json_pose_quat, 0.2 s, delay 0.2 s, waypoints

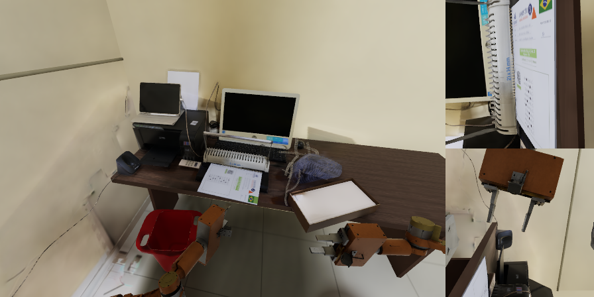R 472 -277 132, 1 100 0, 0 0 100, 57. L 589 -7 105, 85 -46 -26, -23 12 -97, 65. Base. Camera 162 0 684, 82 1 -57, 2 -100 1
{"right": {"position": [0.472, -0.277, 0.132], "rotation": [0.003, 0.002, 0.707, 0.707], "gripper": 0.057}, "left": {"position": [0.589, -0.007, 0.105], "rotation": [0.312, -0.406, 0.681, -0.523], "gripper": 0.065}, "base": [0.000, 0.000, 0.000]}

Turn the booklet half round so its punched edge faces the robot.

{"right": {"position": [0.473, -0.278, 0.133], "rotation": [0.003, 0.001, 0.707, 0.707], "gripper": 0.055}, "left": {"rotation": [0.311, -0.404, 0.682, -0.524], "gripper": 0.064}, "base": [0.010, 0.001, 0.009]}
